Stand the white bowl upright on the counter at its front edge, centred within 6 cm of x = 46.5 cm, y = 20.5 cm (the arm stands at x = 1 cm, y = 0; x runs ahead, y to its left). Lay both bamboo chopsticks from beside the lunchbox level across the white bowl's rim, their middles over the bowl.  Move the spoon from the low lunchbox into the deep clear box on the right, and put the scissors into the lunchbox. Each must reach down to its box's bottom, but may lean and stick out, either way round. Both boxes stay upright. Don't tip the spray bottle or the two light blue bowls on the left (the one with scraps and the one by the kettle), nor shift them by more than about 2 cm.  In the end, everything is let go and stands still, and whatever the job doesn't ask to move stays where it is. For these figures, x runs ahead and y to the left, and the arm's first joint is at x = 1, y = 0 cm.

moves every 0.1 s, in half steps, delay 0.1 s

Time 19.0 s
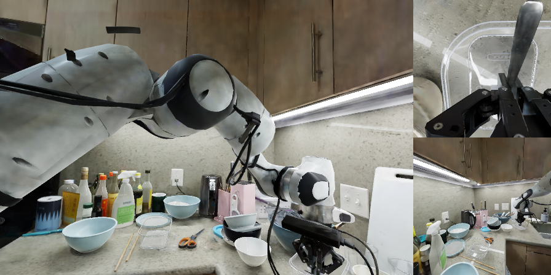C496 R581591389500600500434500575009e485479331

R504498500
hold
hold
hold
hold
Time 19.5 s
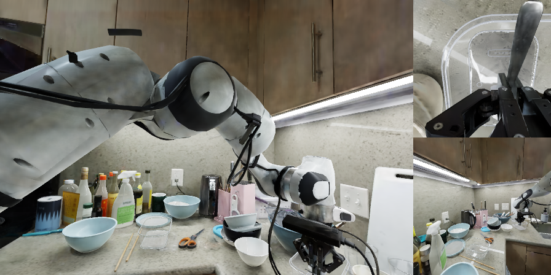C496 R581590389500600500434500575009e485480331

hold
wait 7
R498498499499500502521
R498498499499500502521
R500496500500500500521
R500498500500500500512
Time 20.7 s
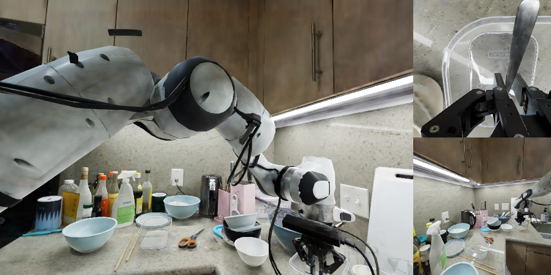C496 R581590389500600500434500575028e485480331

R500482500
R498464499
R498426499
R496392500
R478386510
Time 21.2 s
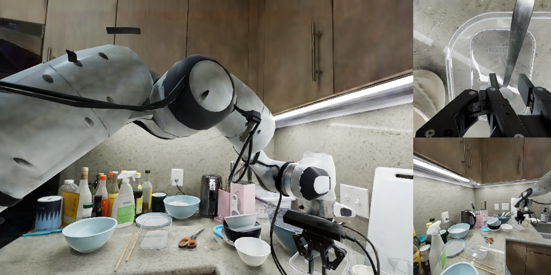C496 R582584389500600500434500575030e484478331

R459394522
R419430549498492499500
R385464571498486499500
R358498585497482501500
R346514590496480500500
